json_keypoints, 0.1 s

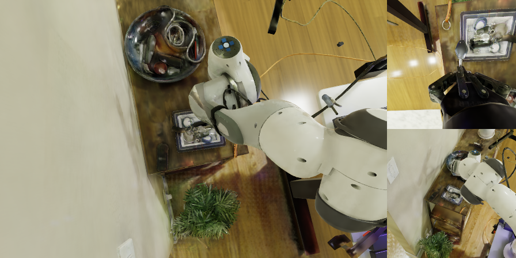R 425 -374 57, -2 11 -99, 99 -11 -3, 8. Camera 578 -98 1228, -4 -16 -99, -98 20 0
{"arm": {"points": [427.5, -387.3, 176.4, 411.3, -372.4, 57.6, 439.4, -375.6, 56.7]}}

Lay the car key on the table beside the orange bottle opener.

{"arm": {"points": [386.5, -379.9, 155.9, 379.9, -357.3, 37.8, 399.6, -360.7, 37.7]}}
